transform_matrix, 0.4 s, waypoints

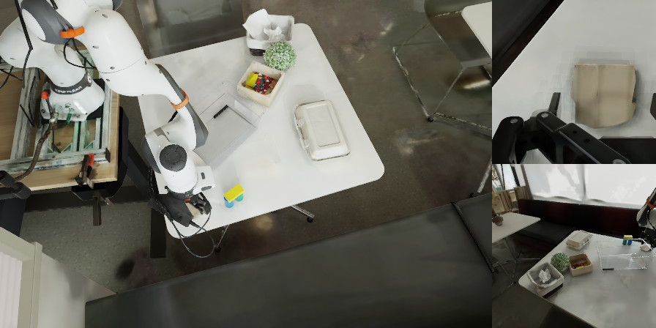R 354 -431 19, -1 1 -100, -80 61 1, 87. Camera 497 -901 1200, 4 45 -89, 99 -12 -2
matrix: -0.606 -0.795 -0.010 0.354 -0.795 0.606 0.011 -0.431 -0.003 0.015 -1.000 0.019; gripper: 0.087

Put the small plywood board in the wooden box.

matrix: -0.607 -0.794 0.003 0.355 -0.794 0.607 0.004 -0.429 -0.005 0.000 -1.000 0.010; gripper: 0.088
